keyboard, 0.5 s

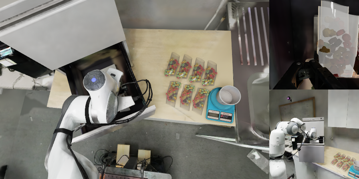R -178 757 169, -2 100 9, -93 2 -36, 60. Camera 952, -11 96 25, 99 11 0

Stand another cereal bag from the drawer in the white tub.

> r5
